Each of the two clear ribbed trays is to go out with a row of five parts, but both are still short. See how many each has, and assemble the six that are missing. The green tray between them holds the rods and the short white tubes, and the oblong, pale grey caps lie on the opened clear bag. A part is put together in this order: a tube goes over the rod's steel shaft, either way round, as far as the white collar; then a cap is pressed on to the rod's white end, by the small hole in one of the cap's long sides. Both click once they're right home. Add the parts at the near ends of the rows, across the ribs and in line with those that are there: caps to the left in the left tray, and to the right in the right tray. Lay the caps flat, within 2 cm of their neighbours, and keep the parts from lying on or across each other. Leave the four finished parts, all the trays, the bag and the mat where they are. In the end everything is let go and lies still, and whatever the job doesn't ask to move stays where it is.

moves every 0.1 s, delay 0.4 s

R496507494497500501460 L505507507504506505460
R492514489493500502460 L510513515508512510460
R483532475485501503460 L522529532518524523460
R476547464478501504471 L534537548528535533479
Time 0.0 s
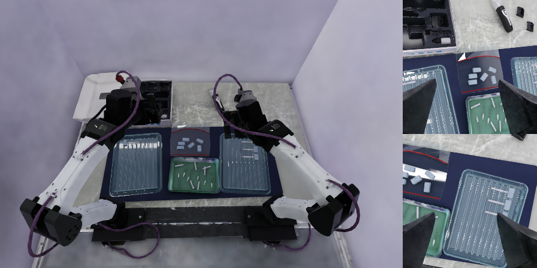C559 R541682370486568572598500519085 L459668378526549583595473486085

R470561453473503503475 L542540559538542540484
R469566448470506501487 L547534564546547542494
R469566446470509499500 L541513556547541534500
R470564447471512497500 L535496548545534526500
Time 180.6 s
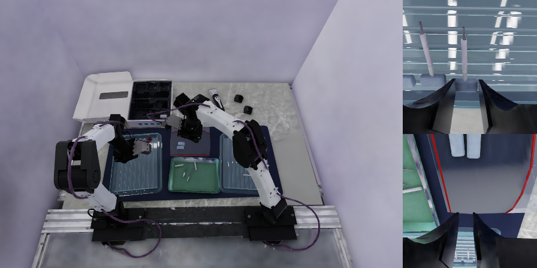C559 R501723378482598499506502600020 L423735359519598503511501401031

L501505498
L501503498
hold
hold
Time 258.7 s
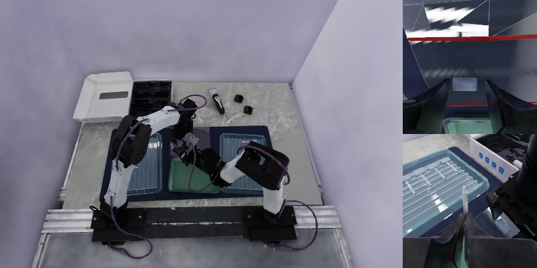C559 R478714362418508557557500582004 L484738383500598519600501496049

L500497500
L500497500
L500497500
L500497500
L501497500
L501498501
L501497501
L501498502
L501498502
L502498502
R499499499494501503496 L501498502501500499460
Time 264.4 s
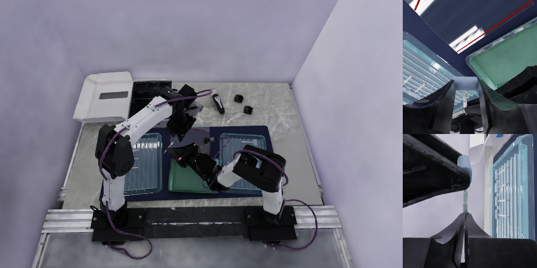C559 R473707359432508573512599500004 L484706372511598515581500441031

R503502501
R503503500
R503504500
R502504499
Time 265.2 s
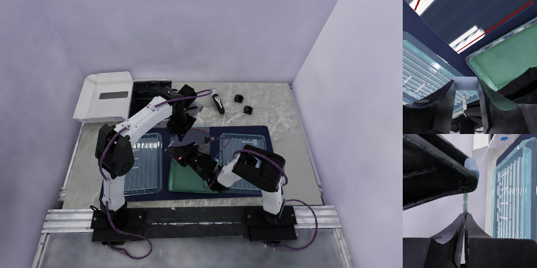C559 R474706359433505574511599503004 L484706372511598515581500441031

hold
R500502499
R500503499
R500503499
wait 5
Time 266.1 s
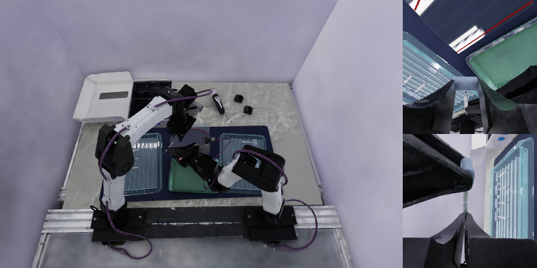C559 R474706359433506574512599503004 L484706372511598515581500441030

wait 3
R500498500
hold
R501498502
R501499502
R502498504500501500496
R503498506
R506498510500503500496
R508498513500504500496
R510498516500505500496
R512498518500505500496
R512498518500505500496
R511498517500505500496 L498500498
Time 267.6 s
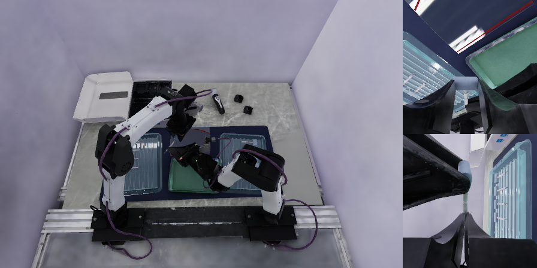C559 R475707361434507575512599502004 L484706372511598515581500441031

R505498507500502500496 L497500496
R500498500500500500496 L496500495
L496500495
L496501495
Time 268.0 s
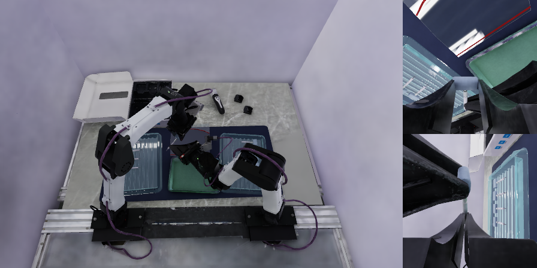C559 R476707363435507576512599502004 L485705373513598517581500441031

R501499501 L497500496
R501499502 L498500497
R501499502 L498500497
R502499503 L498500498
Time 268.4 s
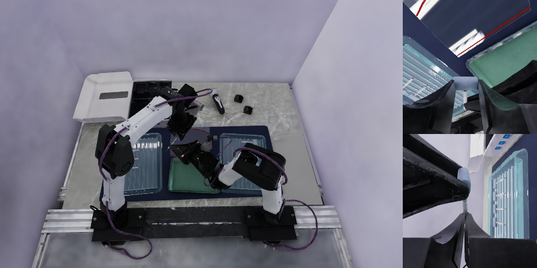C559 R476707363435507576512599502004 L484705373512598516581500441031

R502499503 L498500498
R502499503 L499500498
R502499502 L499500498
R502499502 L499500498
R501499502 L499500498
R501499502
R501499502
R501499502
R501499502
R501499502
R501500502
R501500502
R501500502
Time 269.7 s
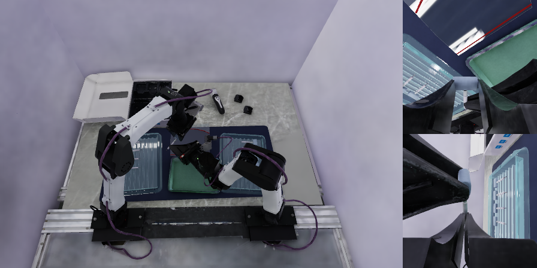C559 R476706363435506575512599502004 L484705372512598515581500441031

R501500502
hold
hold
hold
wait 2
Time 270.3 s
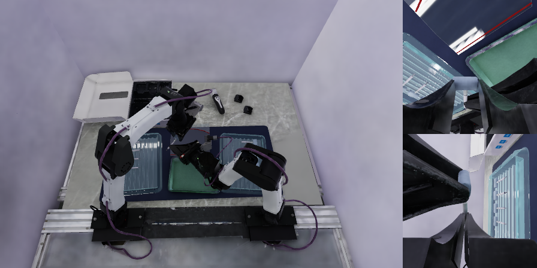C559 R476706363435507575512599502004 L484705372512598515581500441031

R496500496500501500516 L502500504
R492501490500501500516 L504500507
R494501487500501500515 L504500506
R492499480 L509499511503500498490
R498496473501496499500 L514499519505500497490
R506495468502495495500 L517499524505500496490
R525489472504497482500 L513502524505492496490
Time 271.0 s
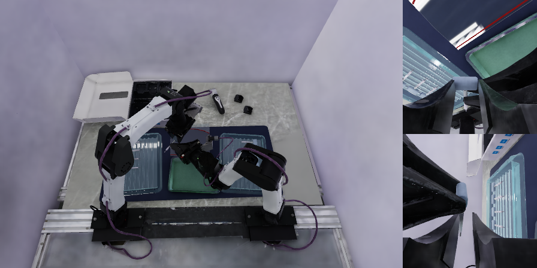C559 R478707364439508579514599501019 L482705370509599511581500441031

R538485480506498470500 L509508523504485497490
R552479491508498456500 L490518509502467498490
R562484498507498444500 L472525499501452498490
R570501503502497433500 L454529488501439499490
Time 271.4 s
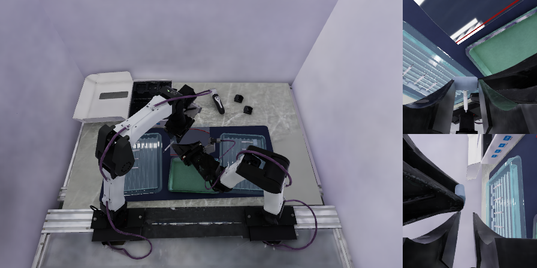C559 R482705361442509581518598501020 L482704370508599511581500442031

R569510504497494427500 L451521489507432498490
R568513502491489426500 L454516493512429497490
R569514498486485427500 L455520494514427498490
R566512494481481433500 L453525494513426500490
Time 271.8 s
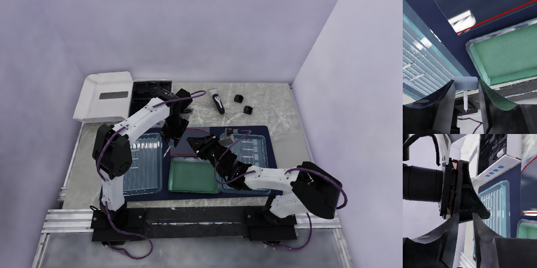C559 R502687364454517587549586510020 L471711362499600503597502474030

R563506492478478439500 L451527493512426502490
R545508489479478453500 L449528494513427503490
R529512488480478464500 L446528493513427505490
R507517485483480478500 L446527494513430506490
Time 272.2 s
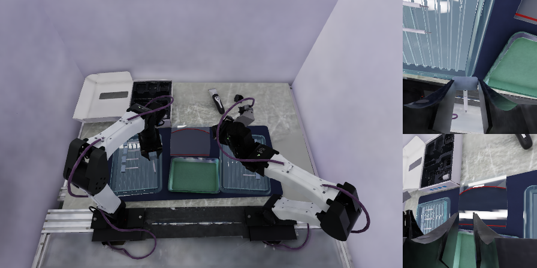C559 R527681372478543588591541503020 L452716349492600502591507542031

R493514488488483488500 L446526495512433507490
R484508492493486496500 L456521502511447507490
R480504495496488500500 L465516507510459506490
R478501498497490502500 L479509515509477505490
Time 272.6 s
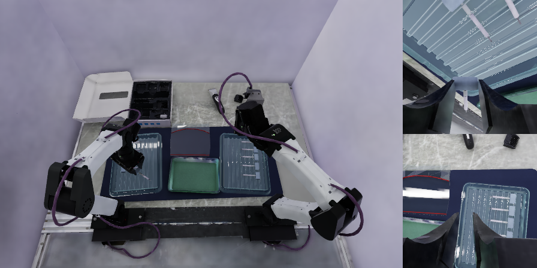C559 R545680372493563578600502507020 L435724337486599497540509591031

R478500499498490503500 L487506519508488504490
R480499500498492504500 L492504521507495504490
R484499499499494503500 L493503520506497503490
R489498500500496503500 L494503519506498503490
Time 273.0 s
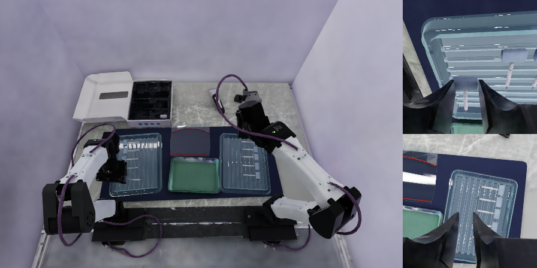C559 R546682370493567574599496512020 L424730331484598493493506600031

R494498501 L494503518505499503490
R498498502 L494503517505499503490
R500498502 L496502514504499502490
R500498503 L497500511504500501490
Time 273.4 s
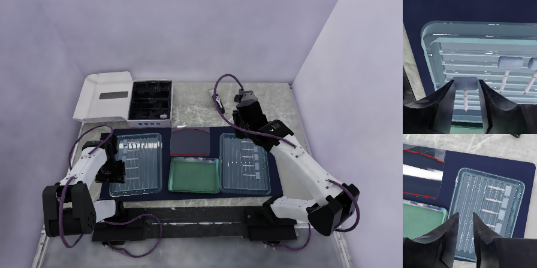C559 R542683370487569572598499519020 L423730332483598494489504599031

R500498503 L498499507
R501498502 L499498504
R501499502 L500498501
L501498500
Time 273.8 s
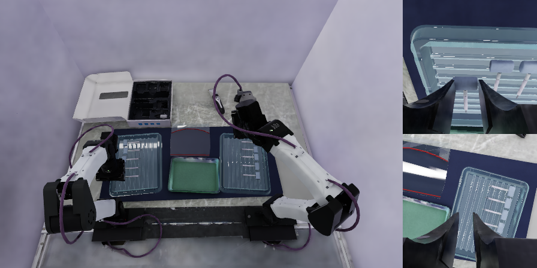C559 R541683369486569571598500520020 L422731335481598497488501599031

hold
hold
hold
hold
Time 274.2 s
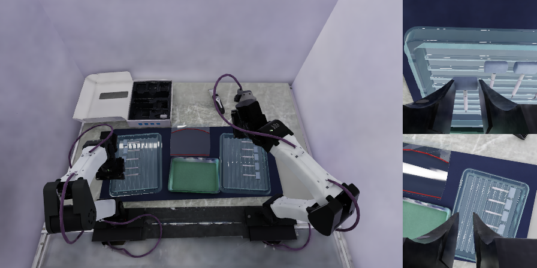C559 R541682370485568572598500520020 L422731336481598498487499599031

hold
L498503499
L496507498
L496511498
L497514498
L499516496
L500518494
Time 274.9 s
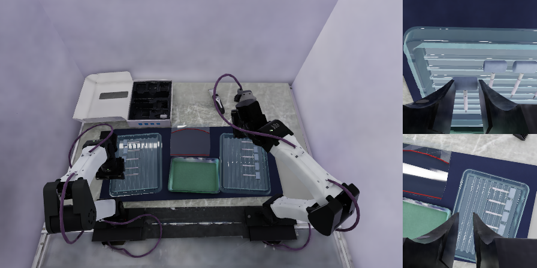C559 R541682370485568572598500520020 L421731336481598498488499599031

L500517495
L500517495
L500516495
L500515495
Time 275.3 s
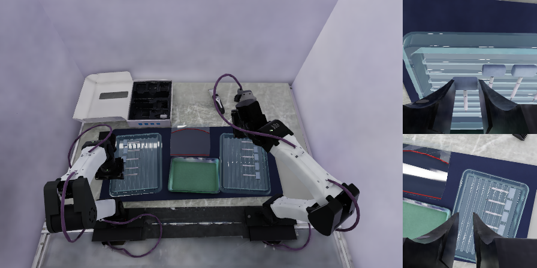C559 R541682370486568572598500520020 L420732337481598499488499599031

L500512495
L500510494
L500509493
L500509492
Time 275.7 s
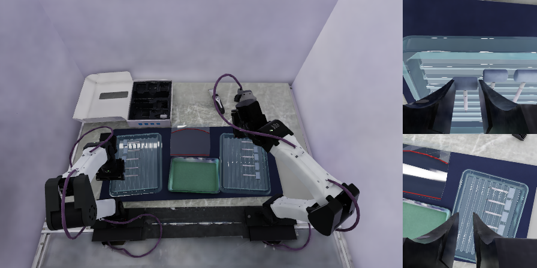C559 R541682370486568572598500519020 L420735337481598499489499599031

L501508492
L501507494
L501504497
L500502499
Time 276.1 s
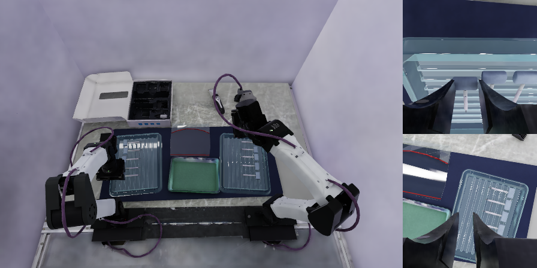C559 R541682370486568572598500519020 L420736337480598499489498599031

hold
hold
L501501500500499500514
L501501500500500500508
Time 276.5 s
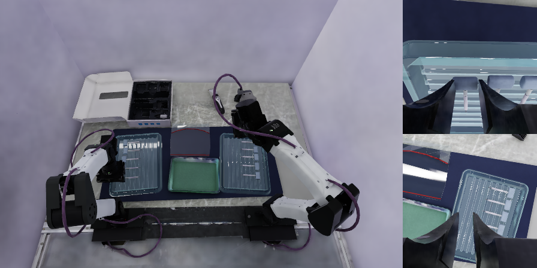C559 R541682370486568572598500519020 L420737336481598498488500599031

L501501500500499500508
hold
hold
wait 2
L500497499
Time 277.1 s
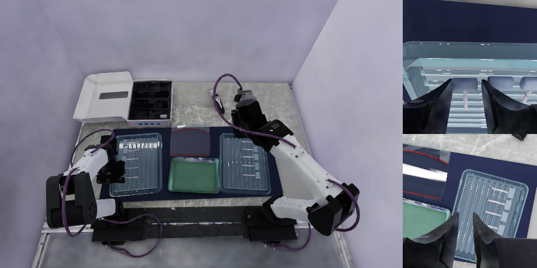C559 R541682370486568572598500519020 L420737336480598498488500599039

L500494499
L500487500
L500479501
L501467501
L500456504
L500445503
L500440499
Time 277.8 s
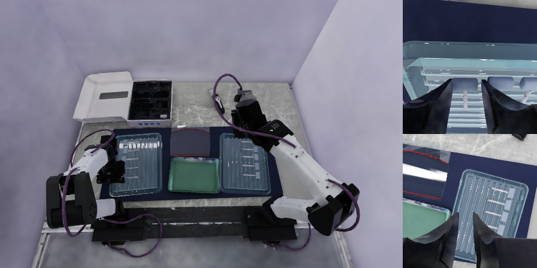C559 R541682370486568572598500519020 L420737335481598497487501599039

L501446494
L502455491497501499500
L502472489496501499500
L502482490497501499500
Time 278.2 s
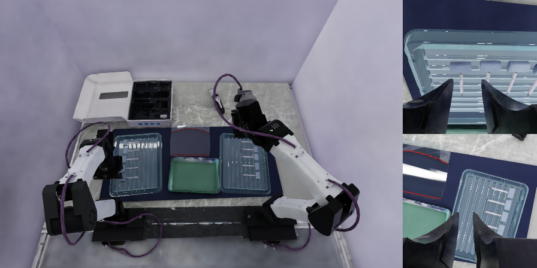C559 R541682370486568572598500519020 L420724338480598500487497599039

L502488494
L501489497
L501489500
L501489501
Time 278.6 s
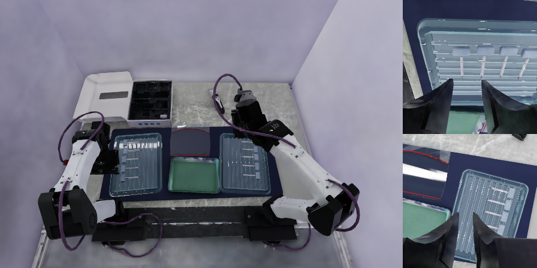C559 R541682370486568572598500519020 L420716337480598498487500599039

L501490501
L501494500
L501497499
hold
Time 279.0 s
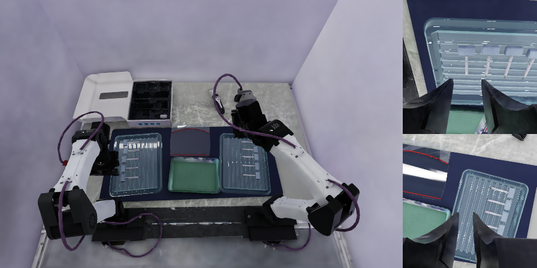C559 R541682370486568572598500519020 L420715336481598497487501599039

hold
hold
hold
hold
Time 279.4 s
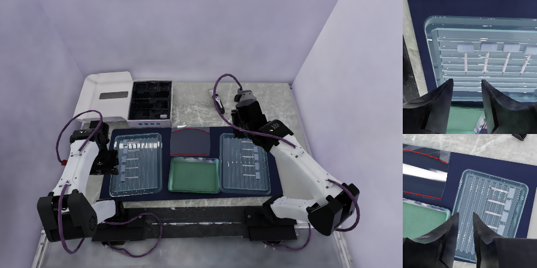C559 R541682370486568572598500519020 L420713336481598498487500599039

hold
hold
hold
hold
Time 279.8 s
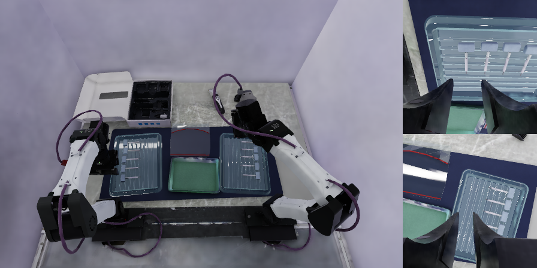C559 R541682370486568572598500519020 L420713336481598498487500599039

hold
hold
hold
hold
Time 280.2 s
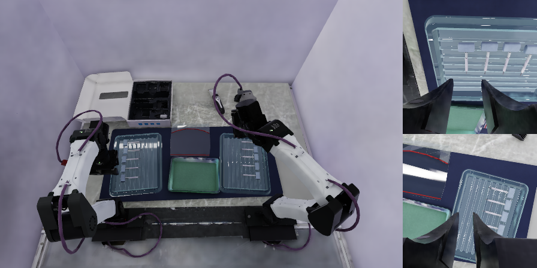C559 R541682370486568572598500519020 L420713336481598498487500599039

hold
hold
hold
hold
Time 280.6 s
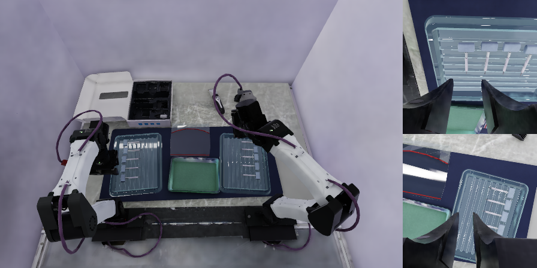C559 R541682370486568572598500519020 L420713336481598498487500599039

done
